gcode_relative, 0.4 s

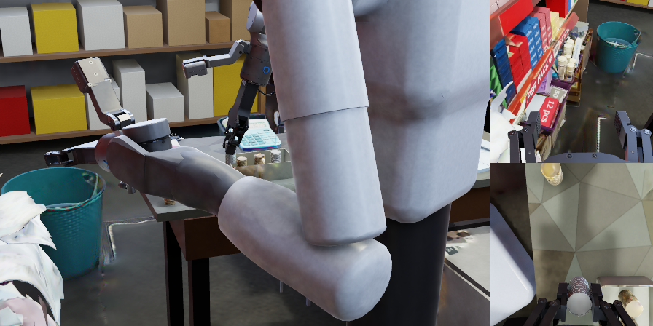R 453 -130 98, 18 25 -95, 82 -58 0, 22. L 464 215 178, 94 -16 -29, -16 -99 2, 72. Camera -447 791 569, 63 -68 -37, -73 -68 0

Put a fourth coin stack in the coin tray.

T1 G91 G1 X-25.5 Y-20.5 Z-16.5 A0.0 B-0.1 C0.0 S7.3
